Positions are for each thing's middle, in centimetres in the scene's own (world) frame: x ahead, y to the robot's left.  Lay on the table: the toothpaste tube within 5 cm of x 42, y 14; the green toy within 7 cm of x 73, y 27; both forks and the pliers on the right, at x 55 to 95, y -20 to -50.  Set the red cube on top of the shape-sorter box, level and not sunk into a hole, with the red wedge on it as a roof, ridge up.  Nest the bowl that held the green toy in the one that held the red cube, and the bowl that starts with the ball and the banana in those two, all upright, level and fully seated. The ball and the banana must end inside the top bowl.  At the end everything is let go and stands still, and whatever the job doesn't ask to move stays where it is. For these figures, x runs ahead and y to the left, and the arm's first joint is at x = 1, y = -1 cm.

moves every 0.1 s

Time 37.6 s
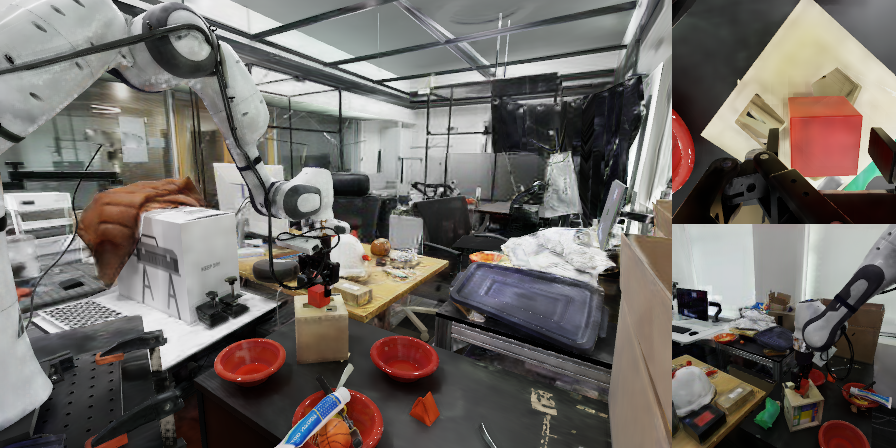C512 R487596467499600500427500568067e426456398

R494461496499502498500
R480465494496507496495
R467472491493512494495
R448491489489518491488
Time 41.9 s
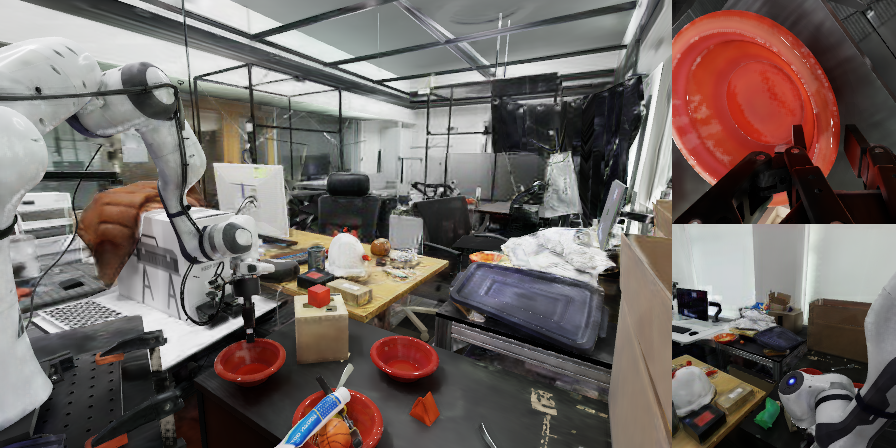C512 R440626455511591460478541588034e394473419

R498504503502499502500
R499503501
R499502500
hold
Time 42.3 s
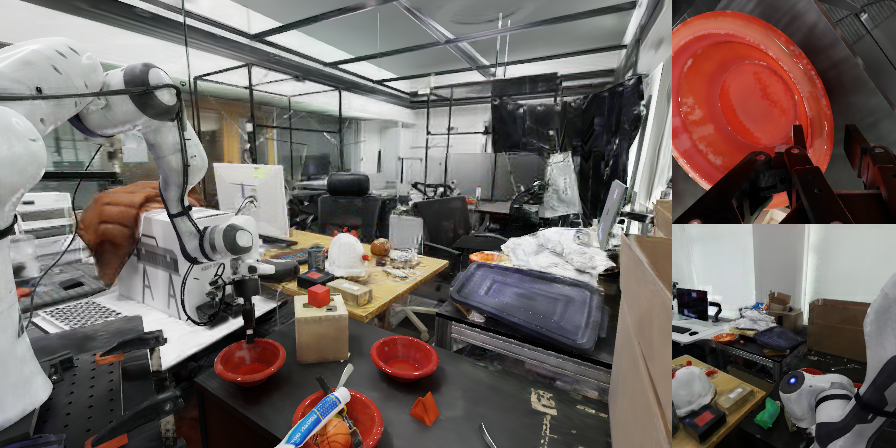C512 R439627456510592462477539589034e395473419

hold
hold
hold
hold
hold
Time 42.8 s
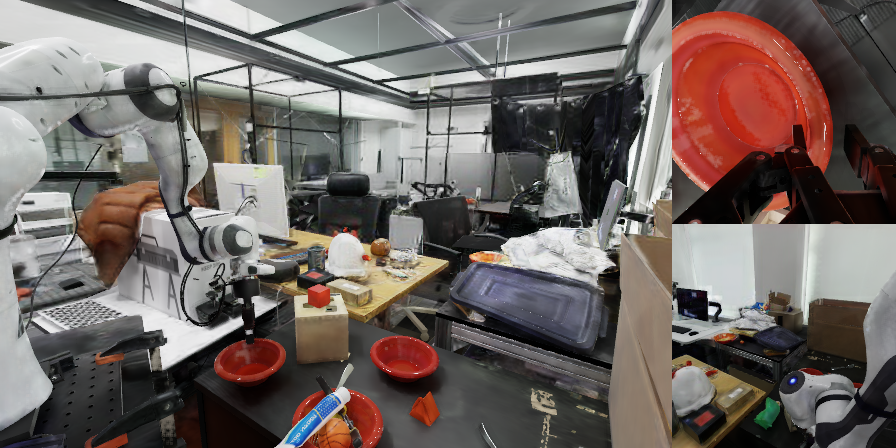C512 R439627456509592462476539589034e395473419

R500500499500500500466
R500500499500500500466
R501500499500500500469
R501500499500500500479
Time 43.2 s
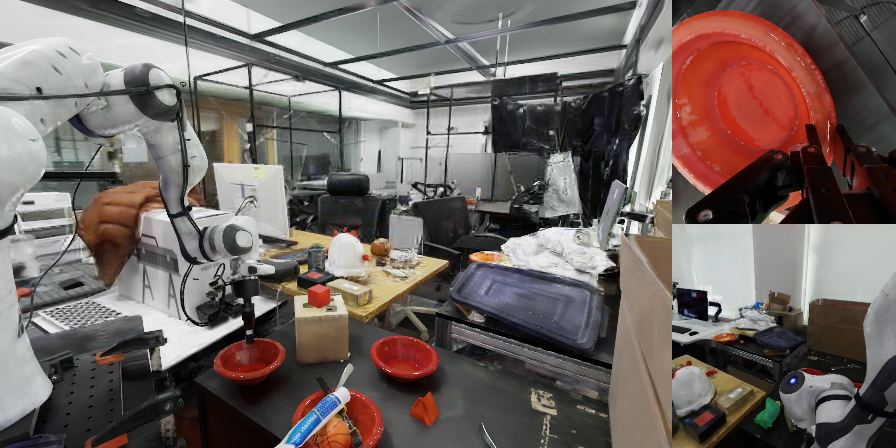C512 R439627456509592462476539589016e395473418

R501500499500500500485
R501500499500500500485
R499492497500500500485
R498484494
R496464491500499500490
R494445488500497500490
R496421480500492499490
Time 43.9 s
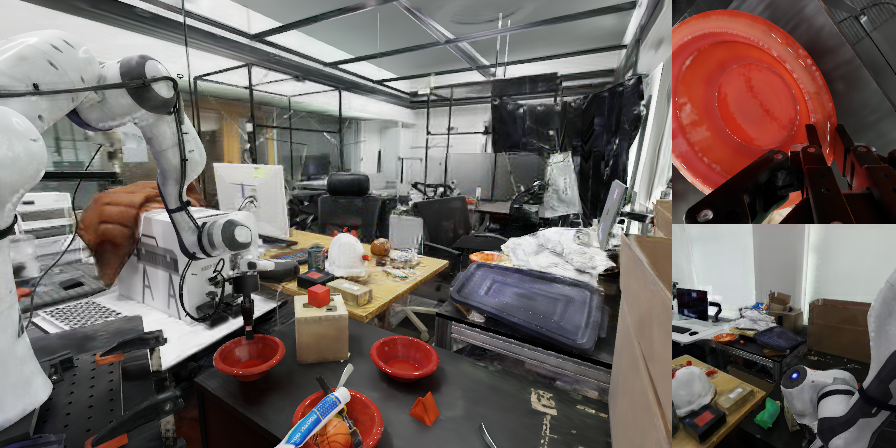C512 R439622456510592463475538589016e394467416

R498404472500489499490
R508407460499483499490
R518416450498479500490
R536442441498474501490
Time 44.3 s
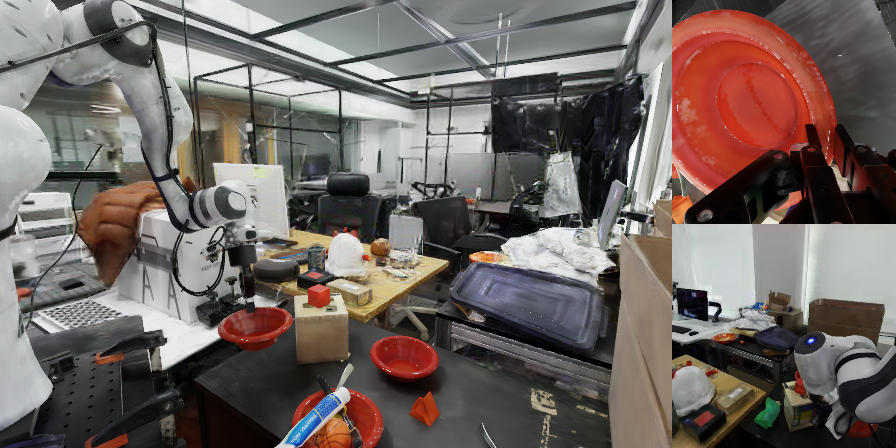C512 R444599448517592465461539583016e391449407

R551465438499470501490
R566483440500466501490
R575492446500463501490
R582496459500461501490
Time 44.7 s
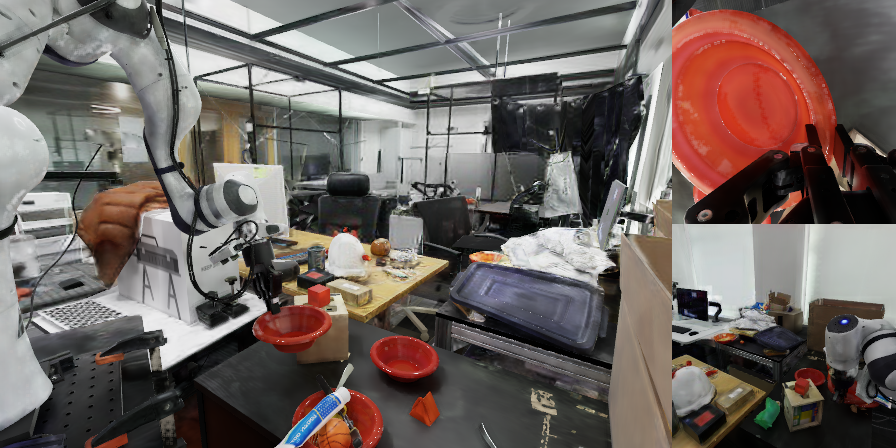C512 R465594432528592472435539565016e398442399

R587496471500460501490
R590498489499460500490
R594501501499460499490
R595505517499462499490e564527490
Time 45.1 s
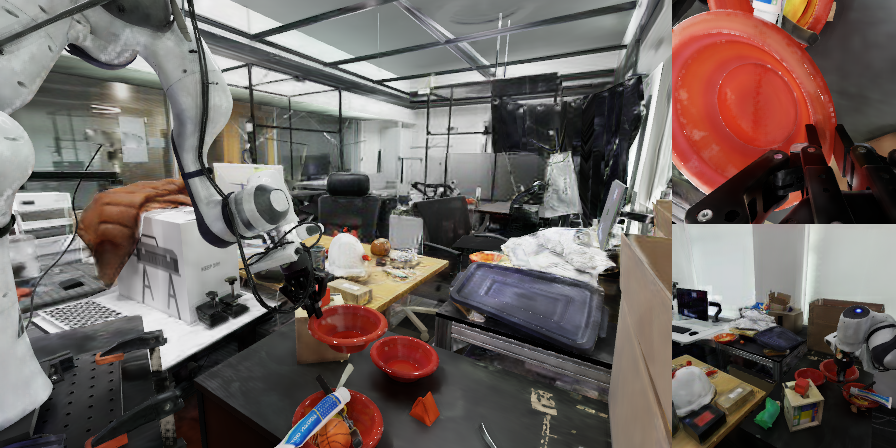C512 R491593426535593486414538535016e412444396

R596509531499463499490e570534487
R589519538499466499490
R584528541499469498490
R563543535500476498490
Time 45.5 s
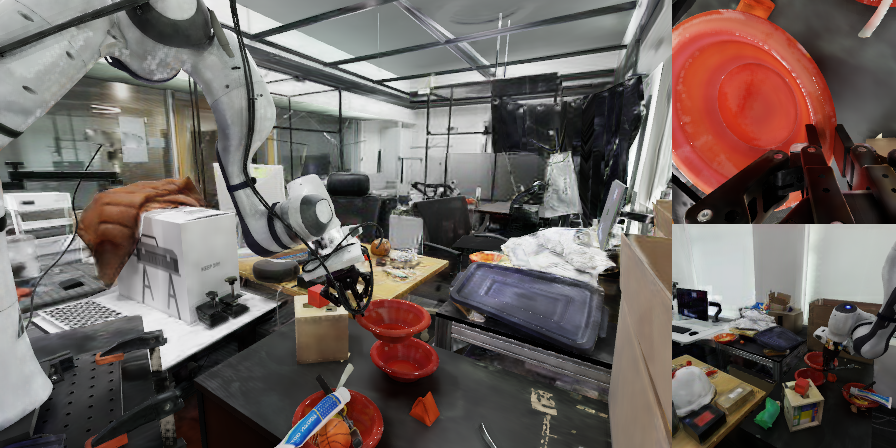C512 R516596432538593497408538506016e430453391

R544555530500481499490
R526552523500487499490
R515544518500491499490
R511526515500495498490
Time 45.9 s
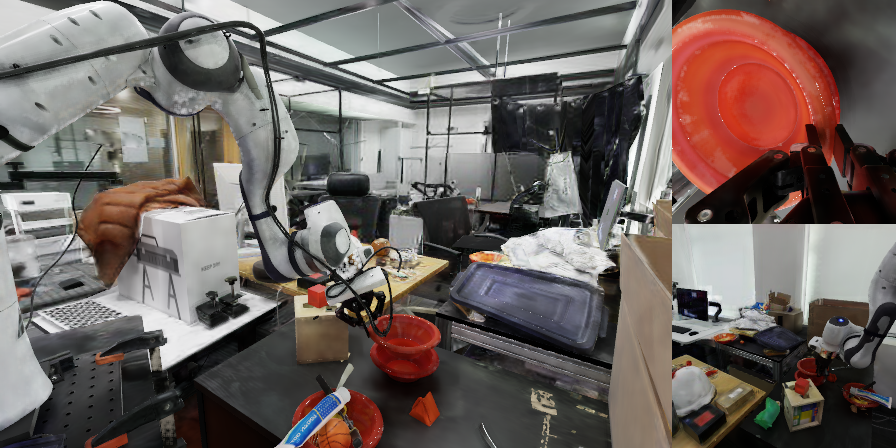C512 R522611436537593502407537495016e440466392

R509511512500496498490
R509501510500497498490
R508497508
R506497507
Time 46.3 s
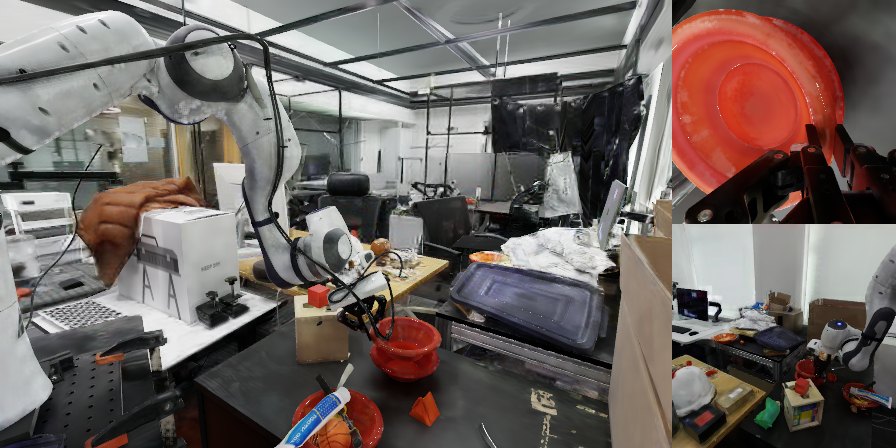C512 R524613437538593502408538493016e440470393

R505498505
R504499504
R503501502
R501502501
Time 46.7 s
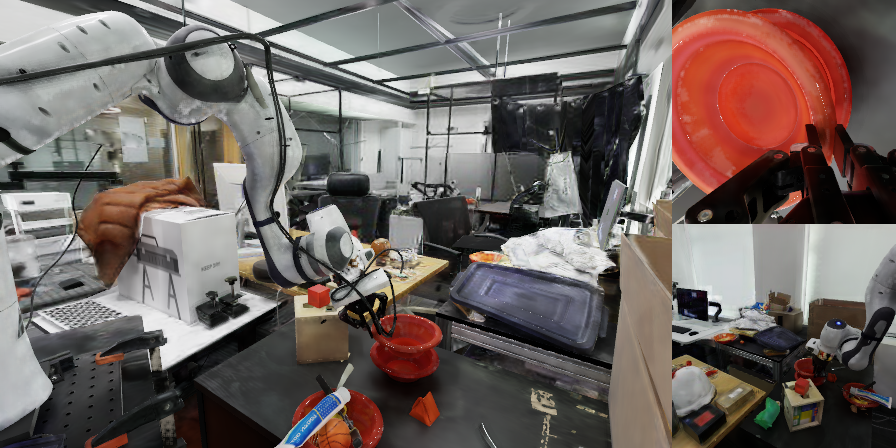C512 R525612439539592503408539491016e441470393

R500502500
hold
hold
hold
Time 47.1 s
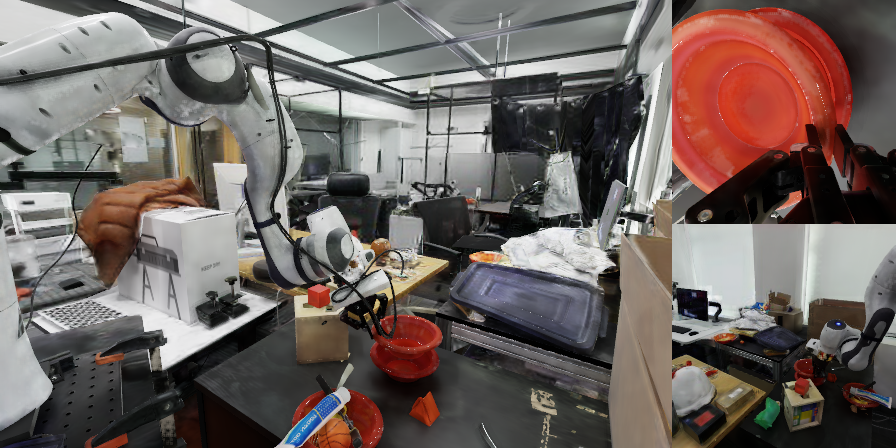C512 R525612439539592503408539491016e441470393

hold
hold
hold
hold
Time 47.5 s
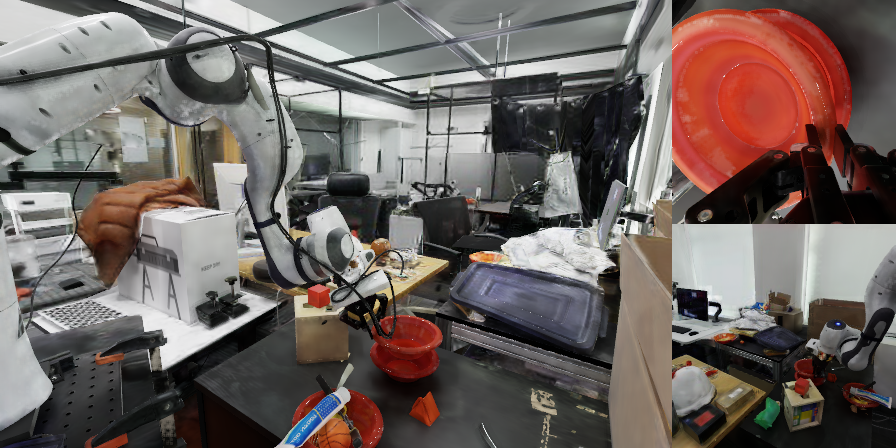C512 R525613439539592503408539492015e441471393

hold
R499506499
R498513498
R498521497
R498527498
R500526499
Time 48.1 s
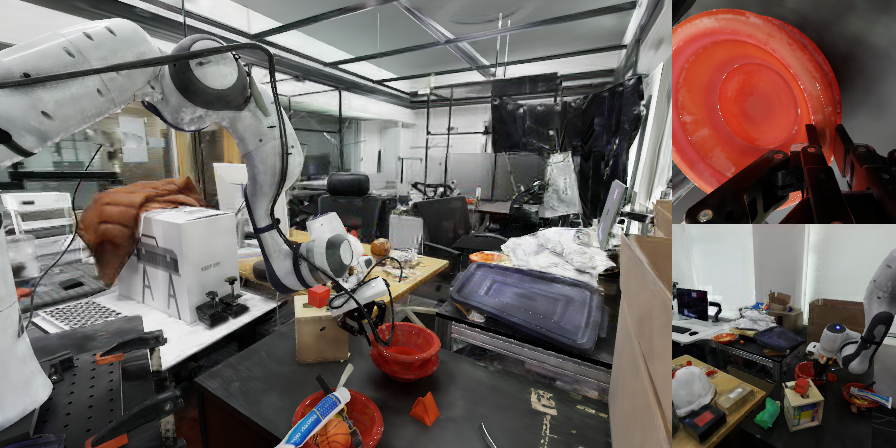C512 R523618437537593501407537492015e442473394

R501523501
R502518502
R503515502502499498490
R504509502502499498490
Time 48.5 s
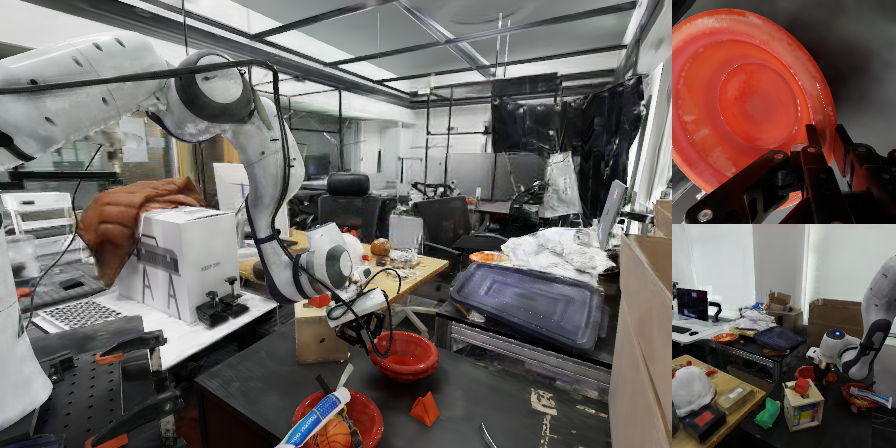C512 R522623437536593501407536492015e442478395

R504505502502499497490
R505501502501499497490
R504500502
R504499502
